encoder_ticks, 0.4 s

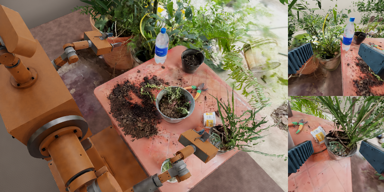R joints 100 -86 -80 -99 14 52 -27, 555 -352 182, 86 2 -52, 14 -97 20, 88. L joints -70 -88 105 -138 22 50 -16, 473 399 282, 94 2 -34, 2 -100 -1, 88. Camera 67 -482 1189, 30 43 -85, 82 -57 0
3188,1066,1138,920,2205,2640,1746,88,1252,1050,3244,477,2296,2615,1863,88

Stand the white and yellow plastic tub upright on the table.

3311,982,1137,1035,2193,2682,1682,88,1252,1050,3244,477,2296,2615,1863,88
